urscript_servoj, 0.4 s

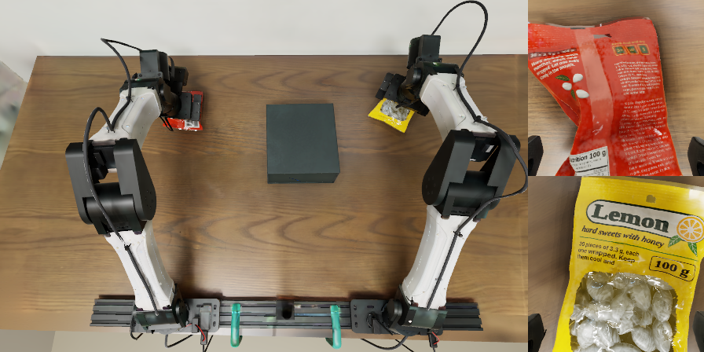R joints -5 137 114 -42 8 20, 558 -333 61, 39 -19 -90, -45 -89 -1, 89. L joints 4 128 98 -36 4 8, 528 280 62, 43 -3 -90, -7 -100 0, 89. Camera 68 35 794, 34 2 -94, 1 -100 -2
servoj([-0.0889, 2.3908, 1.9887, -0.7408, 0.1400, 0.3474]) # right
rq_move(3) # right
servoj([0.0708, 2.2309, 1.7189, -0.6230, 0.0710, 0.1425]) # left
rq_move(3) # left

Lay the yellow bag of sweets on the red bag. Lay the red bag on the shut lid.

servoj([-0.0936, 2.4132, 1.9348, -0.6855, 0.1295, 0.3357]) # right
rq_move(0) # right
servoj([0.0685, 2.2750, 1.6869, -0.5683, 0.0688, 0.1429]) # left
rq_move(1) # left
